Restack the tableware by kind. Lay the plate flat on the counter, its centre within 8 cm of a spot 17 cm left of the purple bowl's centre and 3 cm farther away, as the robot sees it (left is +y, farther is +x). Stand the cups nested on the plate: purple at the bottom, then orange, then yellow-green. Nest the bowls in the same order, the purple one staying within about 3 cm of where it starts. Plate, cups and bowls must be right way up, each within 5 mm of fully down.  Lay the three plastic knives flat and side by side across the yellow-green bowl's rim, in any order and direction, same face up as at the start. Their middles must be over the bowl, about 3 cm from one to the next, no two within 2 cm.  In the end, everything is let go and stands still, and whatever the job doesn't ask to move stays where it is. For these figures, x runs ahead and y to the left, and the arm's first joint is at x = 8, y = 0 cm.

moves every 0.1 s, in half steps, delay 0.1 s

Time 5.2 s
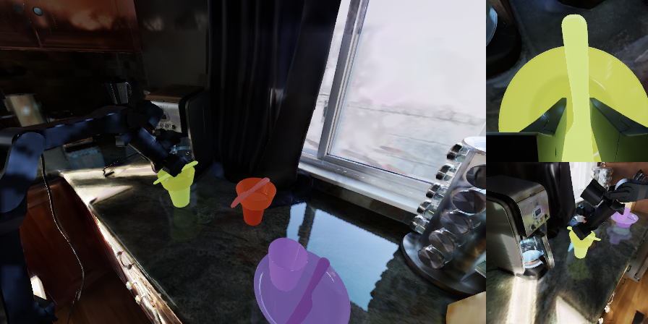C528 R448588395537583542577498436014

R500500500500500500508
hold
R500500500500498500494
hold
hold
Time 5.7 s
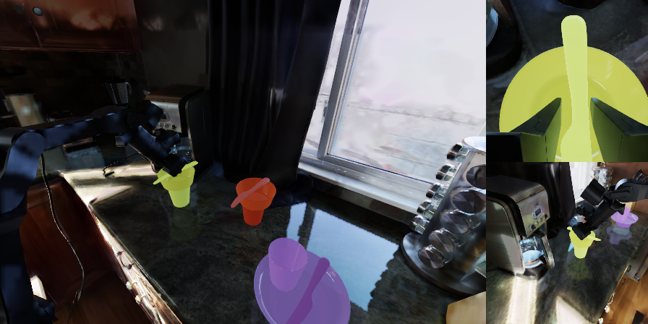C528 R448588395537583543577498436022

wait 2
R499488499
R500476500
R500468500
R500478500
R500486500500500500508
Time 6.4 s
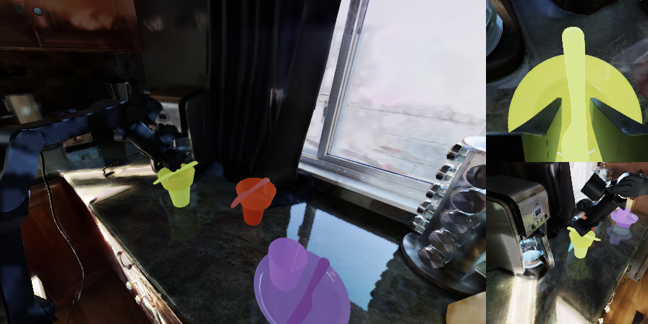C528 R448583395537582543577498437021

R500488500500500500508
R500492500
hold
hold
hold
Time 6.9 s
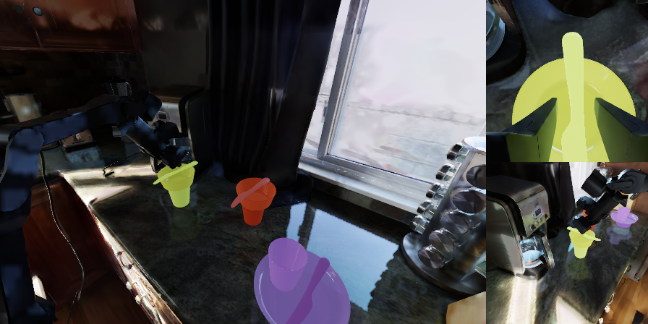C528 R448581395537583543577498437029

hold
R514500497
R550502489500502500500
R598502476501504501500
R638500456503504500500
R660498435504504496500
R666494416505504494500
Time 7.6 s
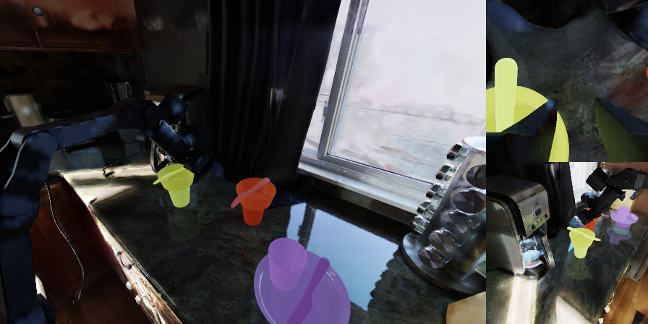C528 R469582388538582543575500434029

R658494404505504491500
R639494402505504491500
R604492416504502493500
R563494446503502494500
R523498478
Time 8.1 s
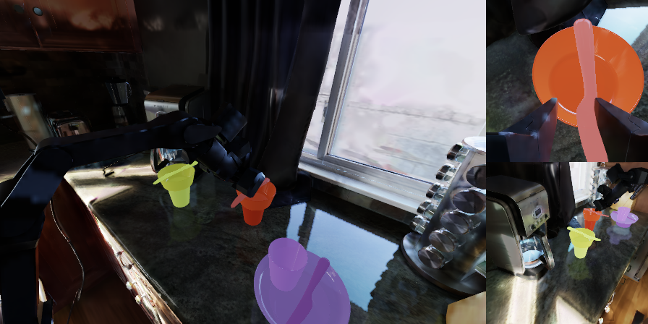C528 R503581366544578545573499432029

hold
hold
hold
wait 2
R506506508
R511514515
